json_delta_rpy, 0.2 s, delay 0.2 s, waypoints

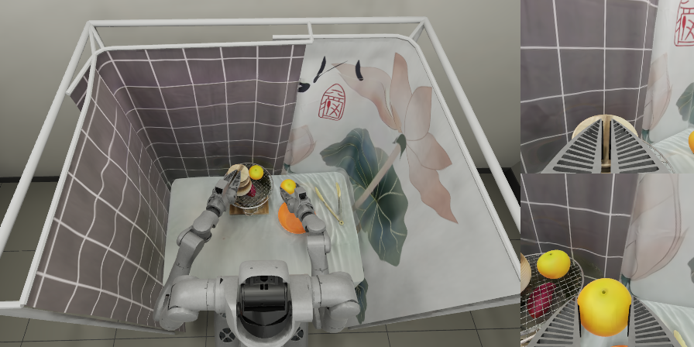R 517 -145 237, 83 21 -51, 24 -97 0, 68. L 542 95 343, 88 -36 -31, -38 -93 0, 9. Camera -129 17 1517, 49 -2 -87, -3 -100 0

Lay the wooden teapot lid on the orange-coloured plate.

{"right": {"position": {"x": 5.1, "y": 39.8, "z": -1.8}, "rotation": {"roll": -0.5, "pitch": 0.7, "yaw": 9.5}, "grip": 0.49}, "left": {"position": {"x": 0.5, "y": 0.8, "z": -0.6}, "rotation": {"roll": -0.2, "pitch": 0.2, "yaw": -0.5}, "grip": 0.00}}
